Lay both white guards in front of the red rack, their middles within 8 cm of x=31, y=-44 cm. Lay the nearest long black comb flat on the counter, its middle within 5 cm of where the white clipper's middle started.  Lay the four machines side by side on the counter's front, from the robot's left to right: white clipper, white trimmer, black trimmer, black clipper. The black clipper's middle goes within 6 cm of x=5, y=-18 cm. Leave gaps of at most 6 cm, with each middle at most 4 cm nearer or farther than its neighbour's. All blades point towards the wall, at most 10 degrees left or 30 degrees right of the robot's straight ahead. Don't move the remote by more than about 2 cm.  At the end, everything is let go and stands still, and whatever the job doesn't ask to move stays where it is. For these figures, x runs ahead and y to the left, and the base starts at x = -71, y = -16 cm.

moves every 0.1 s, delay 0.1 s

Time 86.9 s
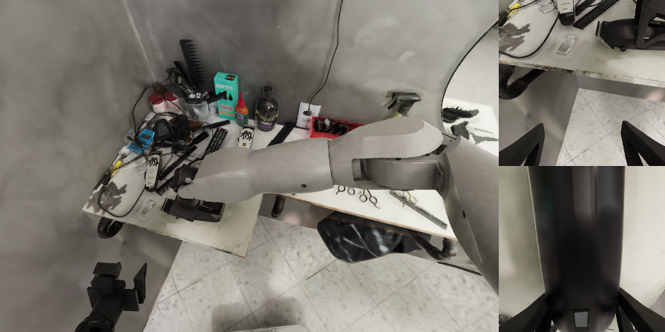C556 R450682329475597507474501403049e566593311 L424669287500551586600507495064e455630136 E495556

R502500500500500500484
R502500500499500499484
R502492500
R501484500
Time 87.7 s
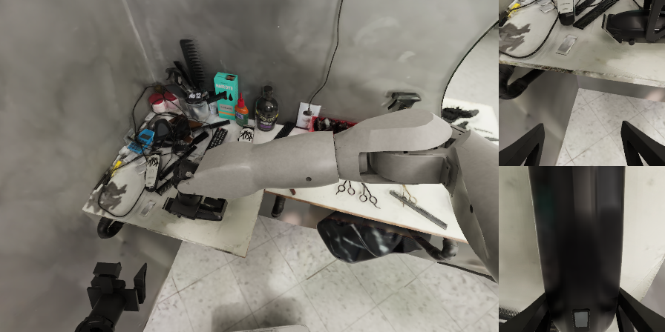C556 R453676328477597505474499403049e567590312 L424669287500551586600507495064e455630136 E495556

R497494501
R498497499
R498497499
R497496499
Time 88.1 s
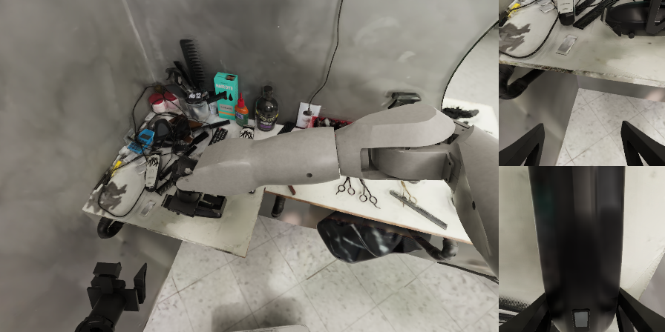C556 R452675329477597506474500403049e567588313 L424669287500551586600507495064e455630136 E495556

R497496499
R498496500
R499498501
R500498501
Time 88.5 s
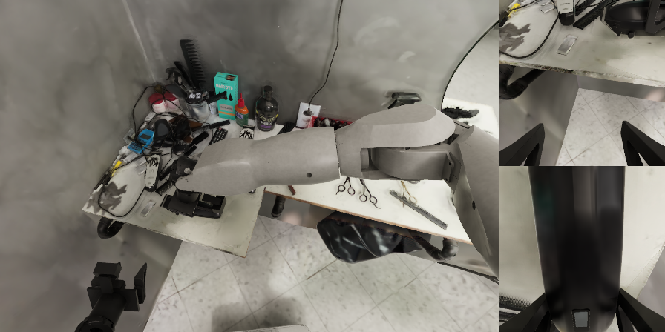C556 R452674329477597506474500403049e568589313 L424669287500551586600507495064e455630136 E495556

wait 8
R504499499501506500490
R509499498501512501490
R517502492498519501490
R526508489497524499490
R528509487497527499490
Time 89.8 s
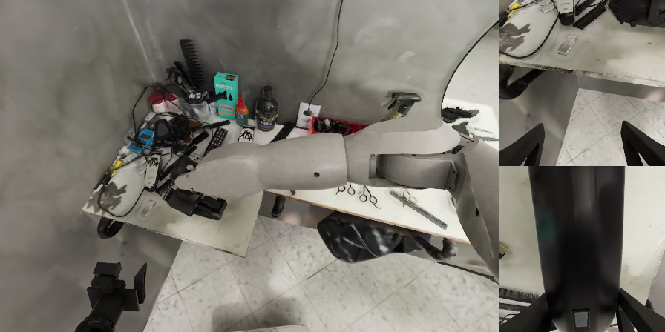C556 R455672330478596514455503411049e572594310 L424669287500551586600507495064e455630136 E495556

R526507486497528500490e521520488
R523505488498527501490e519519488
R522502491499527501490
R522502491499527501490
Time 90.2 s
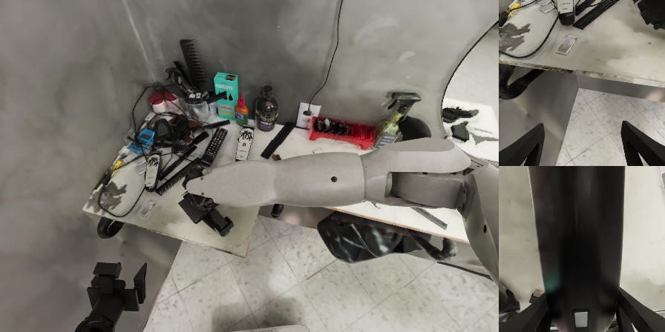C556 R465673327485597521423502436049e580603305 L424669287500551586600507495064e455630136 E495556

R522505487497526500490
R522505489498526500490e511527479
R521504490499527500490e510526479
R522506487498528500490
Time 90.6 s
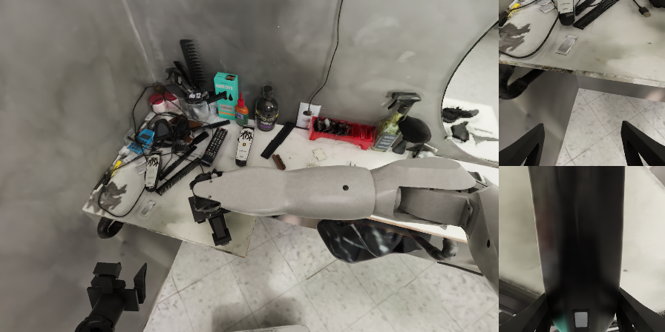C556 R473672325494596526404501472049e584611300 L424669287500551586600507495064e455630136 E495556

R523507485498526500490
R522504489499526501490
R523501492500527500490
R519509492499520500490e508498499
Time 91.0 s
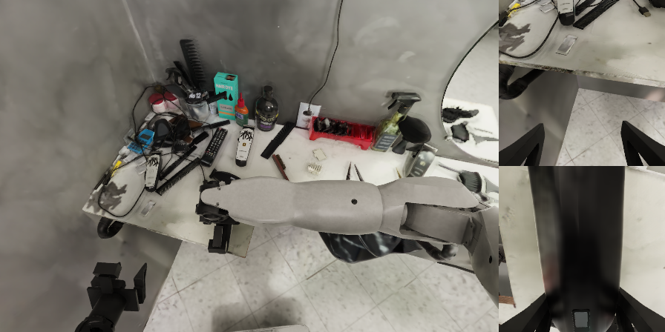C556 R483673321504597526401501512049e588617294 L424669287500551586600507495064e455630136 E495556

R513517492499514500490e507495502
R508515498500507500490
R503512502
R500512501
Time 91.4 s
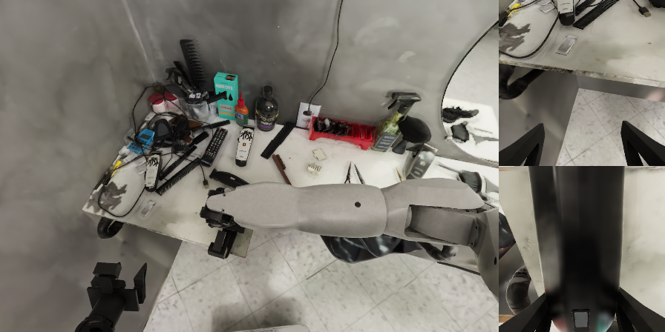C556 R487678319508597524405501530049e590617293 L424669287500551586600507495064e455630136 E495556

R500513497e499496503
R500509496499499499520e499495503
R501502500499499499520
R500501499499499500515
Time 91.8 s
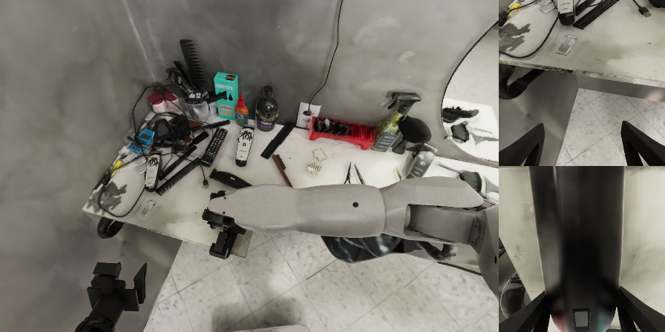C556 R487681320508597525405500530059e590616294 L424669287500551586600507495064e455630136 E495556

R501503497
R501503497
R501503497
R501502497
hold
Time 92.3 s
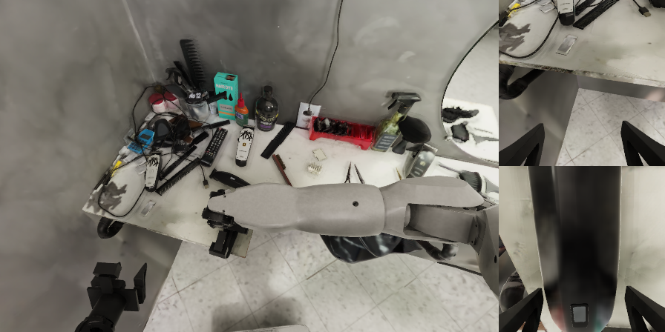C556 R487681320508597524404501529067e590616294 L424669287500551586600507495064e455630136 E495556

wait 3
R500484500
R500468500
R499459511501490500492
R498457527502480501492e510463524
R501471534501474500495e513463522
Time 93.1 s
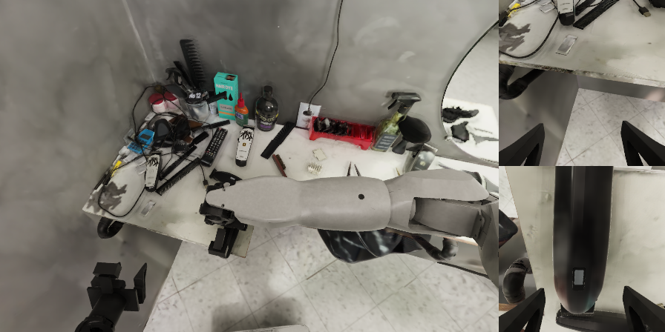C556 R486671320505597523402501519062e591612297 L424669287500551586600507495064e455630136 E495556

R504482538502472499500
R504491536502472499500
R505496532501472499500
R504493533501473499500e509486505
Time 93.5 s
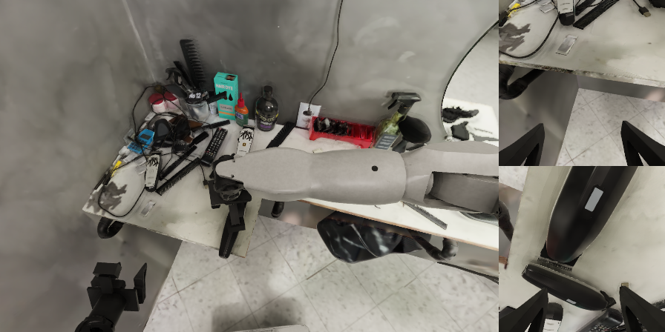C556 R485666332494597523403500476059e595601303 L424669287500551586600507495064e455630136 E495556

R504490535501473499500e507486505
R502492534501473500500
R503493533501472499500
R504493531502477499500
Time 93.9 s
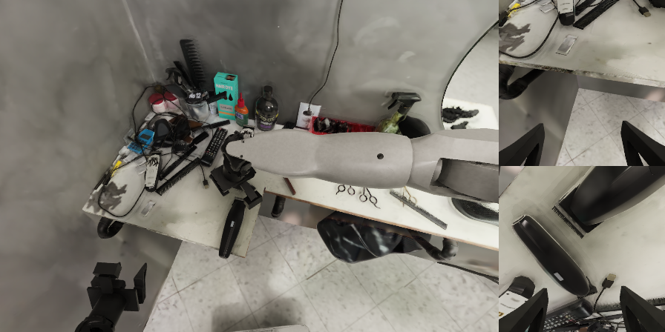C556 R485664344484597518422499438059e597595306 L424669287500551586600507495064e455630136 E495556

R504492528502481499500e498465515
R503495518501487499500e497464515
R502492516501491499500e496468513
R499487517503495500500
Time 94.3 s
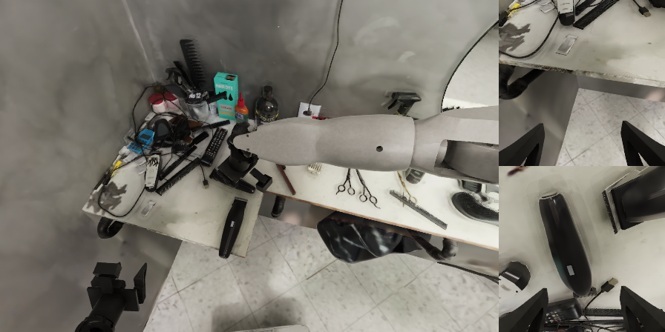C556 R488666350482597513439499421059e598586310 L424669287500551586600507495064e455630136 E495556

R497489511502495500500
R499496505501497500500
R500498503
R500498503
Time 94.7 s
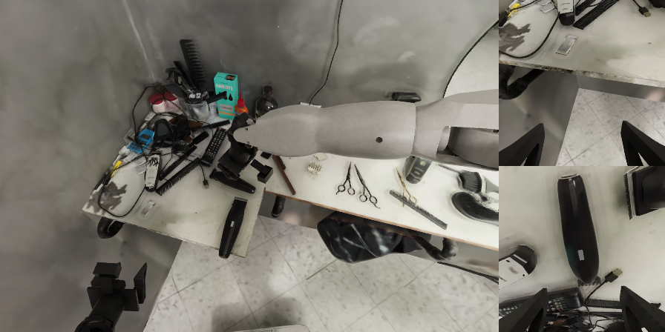C556 R487663354480597513443499418059e596581312 L424669287500551586600507495064e455630136 E495556

R500498502
R500498502
R500498502
R500498502
R500498501
hold
R490508506500495499505
R481518511500489499505
R481528510501491499500
R485533505500494500500
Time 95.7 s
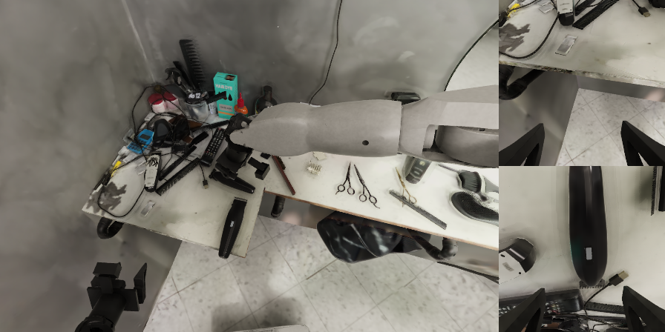C556 R484668358480597513450501413063e591581313 L424669287500551586600507495064e455630136 E495556

R493530500e487521494
R500526499e495524492
R502522495
R503519496
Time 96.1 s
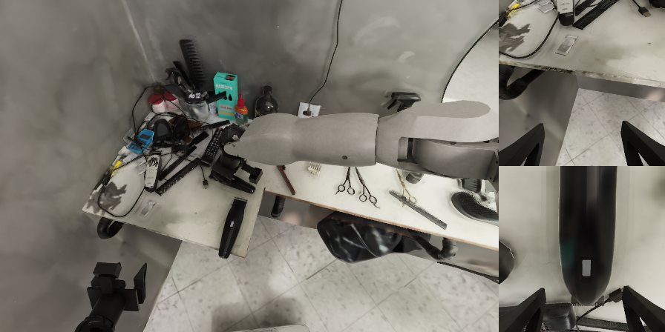C556 R480678358479597512454501411063e585587312 L424669287500551586600507495064e455630136 E495556

R501512500
R499509499e499513494
R497504498500500500462e499511495
R500505494498501500462
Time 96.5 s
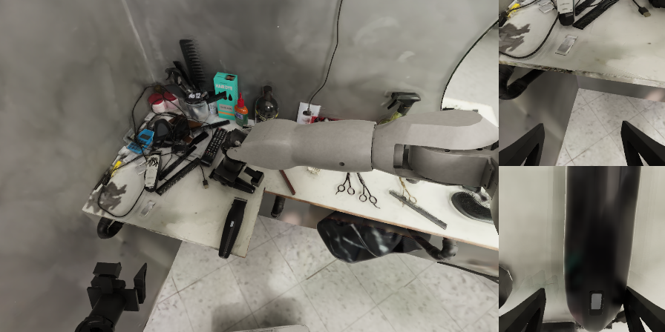C556 R480682360479597513454502411056e585590311 L424669287500551586600507495064e455630136 E495556

R503504495498500499477
R502503497499500499484
R502503497499500499484
R503502498499500499484
R503494498
R503486498
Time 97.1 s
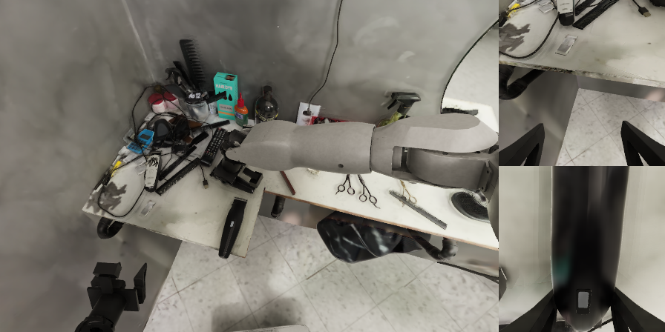C556 R480682359479597513453501412043e585591310 L424669287500551586600507495064e455630136 E495556

R501473499
R499464502
R497459509502500502490
R496460511503500502490
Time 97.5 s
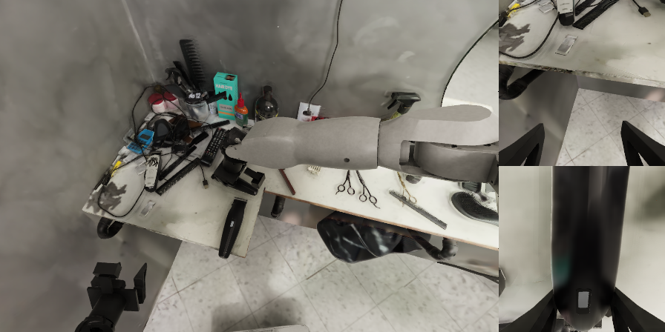C556 R481677356481598509454499411043e586587312 L424669287500551586600507495064e455630136 E495556

R497475507
R497487503
R498495502
R498496501
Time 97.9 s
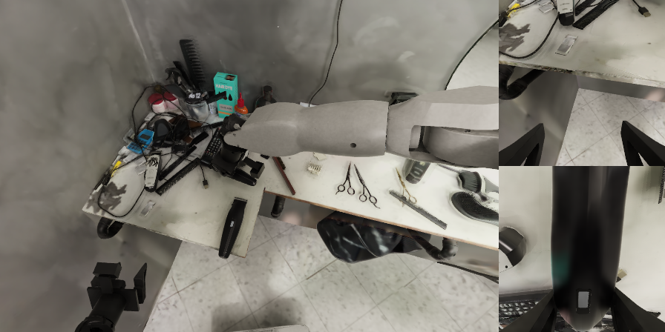C556 R481669358480597511453500412043e587581314 L424669287500551586600507495064e455630136 E495556

R498495501
R497493502
R498494503
R499496502
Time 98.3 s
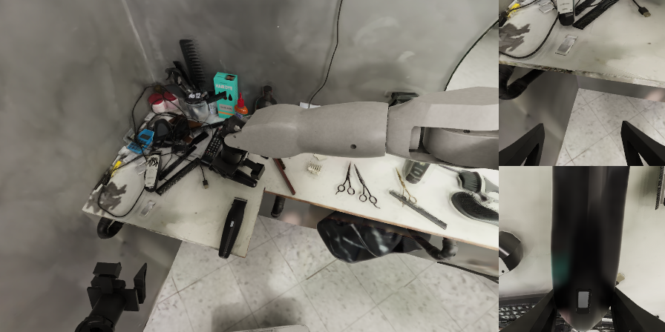C556 R481669357480597511454500411043e587581314 L424669287500551586600507495064e455630136 E495556

R499497501
R500497501
R500498501
R500498501
hold
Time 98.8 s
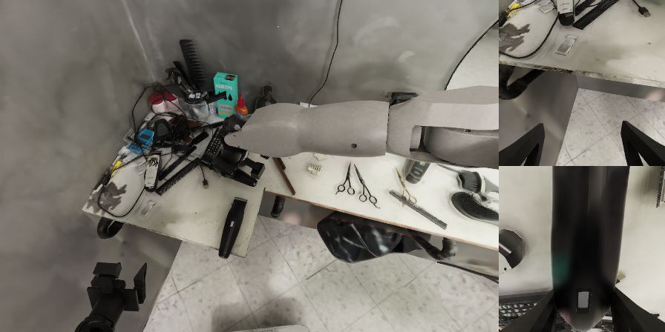C556 R481669358480597511454500411043e588581314 L424669287500551586600507495064e455630136 E495556

hold
R498499496500506500490
R496499490500512500490
R492500479499518501490
R492506470498522500490
R492508467497526500490
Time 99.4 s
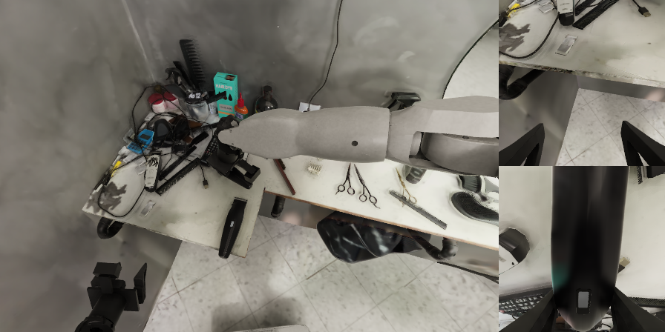C556 R479666356483597518437503422043e588586312 L424669287500551586600507495064e455630136 E495556

R491505467498529500490
R490503467498530501490
R486501467498527501490
R486502468498525501490e485532485
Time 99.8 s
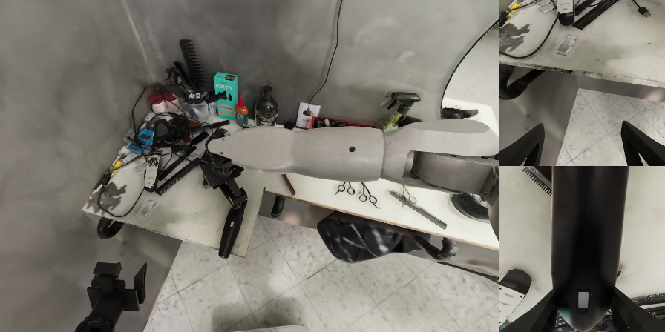C556 R478667347491597523411503455043e586595308 L424669287500551586600507495064e455630136 E495556

R487501471499525501490e484533484
R489505468498527501490
R489506466498526500490
R486503467498525501490
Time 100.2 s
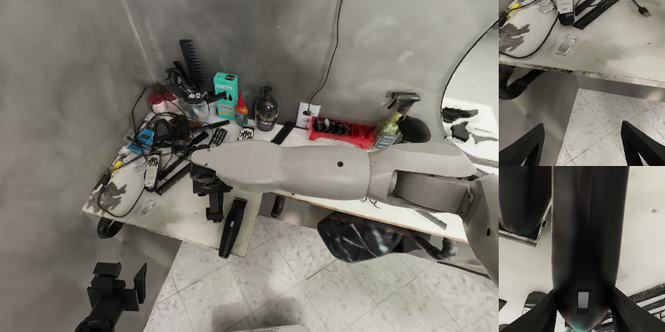C556 R474667338501597525400502494043e580605304 L424669287500551586600507495064e455630136 E495556

R485500470499525502490
R488509478500519501490e483503498
R491521482499512500490e486501499
R496528492500505500490
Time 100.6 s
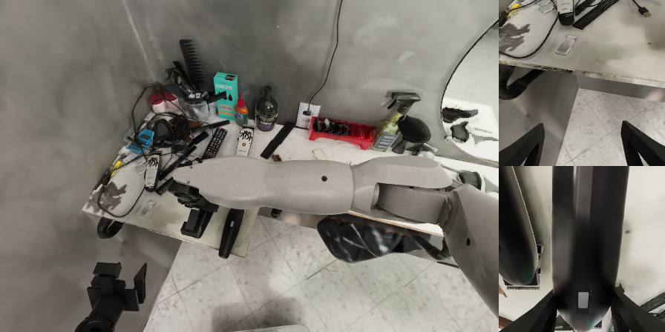C556 R470669327507597523403501526043e573610301 L424669287500551586600507495064e455630136 E495556

R497530499
R500527498
R501521496
R500514497
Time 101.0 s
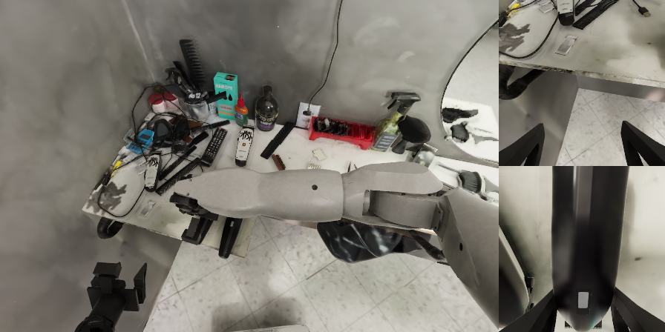C556 R470680327508597523404501530043e572612299 L424669287500551586600507495064e455630136 E495556

R497510497
R497505498500499500517
R497503497499499500517
R498502497499499500513
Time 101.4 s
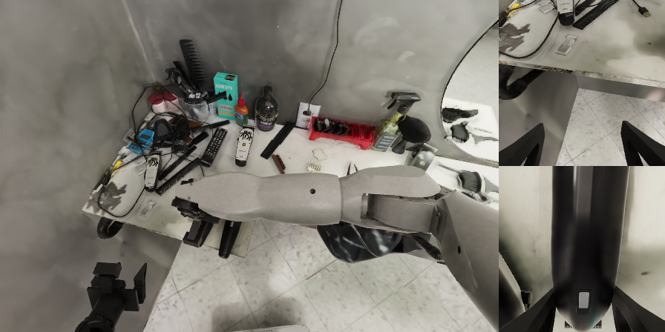C556 R470682327508597523404501529051e571614298 L424669287500551586600507495064e455630136 E495556

R499502497
R499502497
R499502497
R499502497
R500501498
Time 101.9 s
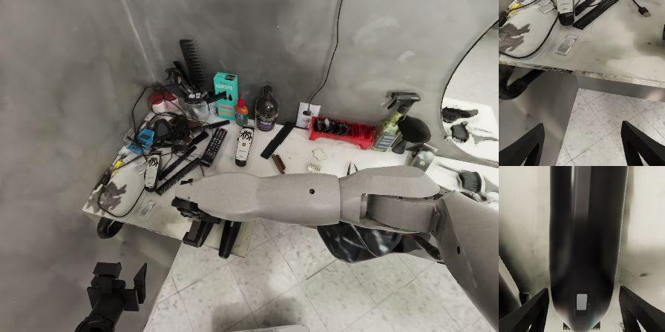C556 R469683327508597523404501529058e571614298 L424669287500551586600507495064e455630136 E495556

hold
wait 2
R500484500
R500468500
R505454516 L499495506498505503500
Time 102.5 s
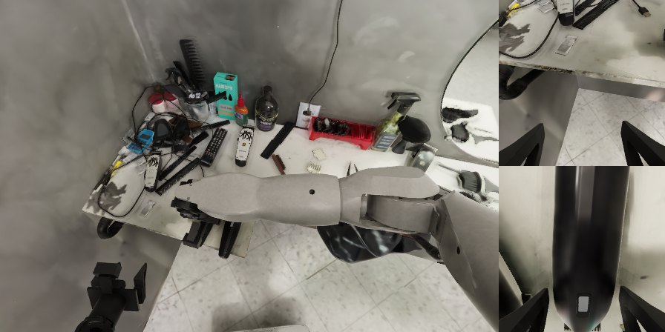C556 R469681325508597522404502528058e571613299 L424669287500551586600507495064e454631137 E495556

R510448535501499501500 L498492513496510507500e474505511
R522464555500499500519 L495484522493516514500e449506519
R529482565499498500519e519469518 L494479529492519517500
R531493569498499500510e516471515 L495477532490523520500e410496533
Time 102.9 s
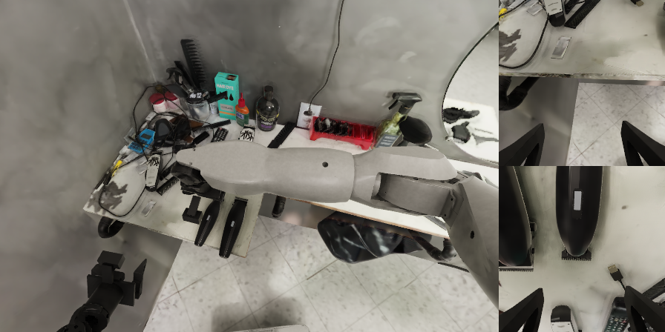C556 R472665339505598521403499525071e575605304 L424667291506557582597516481064e445632141 E495556

R533493568499499499500 L495477534488526522500e397489543
R529488569500499500500 L493476538487529525500e387480555
R527488566498498500500 L491474542486532528500e376470567
R525490560 L489475546485536531500e368458581
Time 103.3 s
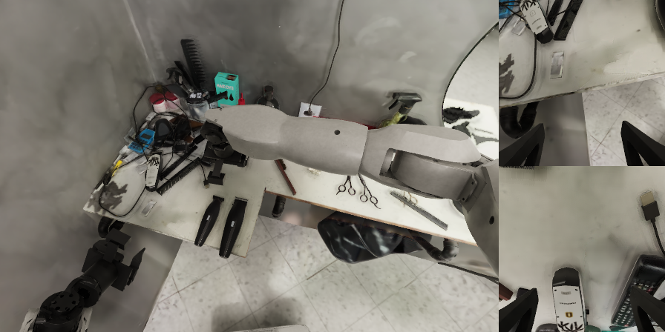C556 R484664364505598518402501521076e579597309 L424663299513565575587528460064e423631150 E495556

R522490555499499500500 L487474551484540534500e363446594
R514492537 L484476555484543537500e362434607
R506493523 L481475559483547539500e364423619
R501495513 L478476559484547539500e374420619
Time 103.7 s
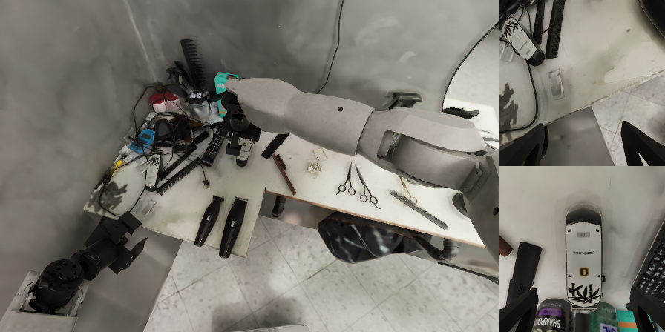C556 R494662384505599516402502520076e577592311 L426660307519572567572536441064e404627162 E495556

R499496506 L473478555485544538500e388421613
R501496506499499500500 L470478553487543537500e401422609
R501496505 L466479549488540536500e415425602
R500496504 L464481546489538535500e429431594
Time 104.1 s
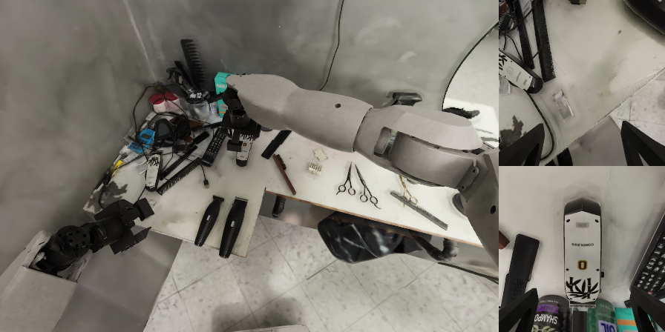C556 R494662386504599515402502519076e576592311 L428659315523579557548542423064e387620179 E495556

R499496502 L462483543490535533500e443439585
R498497501 L463485541491534531500e455447578
R499497501 L463486539491532529500e465456571
R501498501 L464488540492533527500e474464568
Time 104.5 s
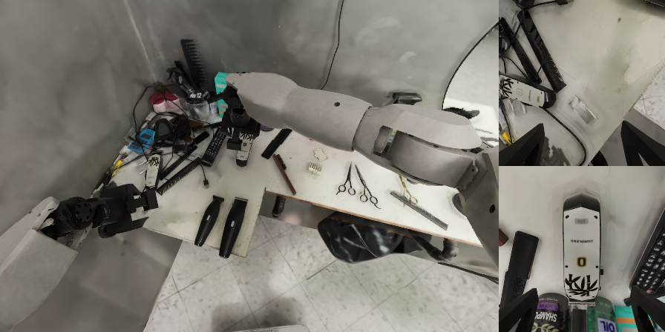C556 R494661387504599515402501519076e575591311 L427657323522585548521544413064e377612195 E495556

L466489538493531525500e481471561
L468490540493532524500e487478561
L471491537494530522500e492483554
L473493539494533522500e497489556
